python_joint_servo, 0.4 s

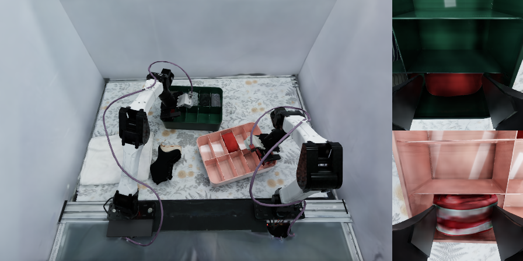R joints 1 89 58 -68 -26 -109, 228 -261 78, -15 43 -89, 95 30 -2, 69. L joints -16 140 130 -75 18 78, 468 161 66, -1 -32 -95, -100 7 -2, 85. Camera -174 8 967, 51 3 -86, 0 -100 -3
right.servo_j([0.010, 1.551, 1.006, -1.191, -0.458, -1.900])
right.gripper.move(0.069)
left.servo_j([-0.275, 2.449, 2.272, -1.316, 0.309, 1.361])
left.gripper.move(0.085)

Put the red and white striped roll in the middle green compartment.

right.servo_j([-0.001, 1.347, 1.178, -1.401, -0.516, -1.906])
right.gripper.move(0.058)
left.servo_j([-0.260, 2.179, 2.166, -1.298, 0.290, 1.243])
left.gripper.move(0.087)
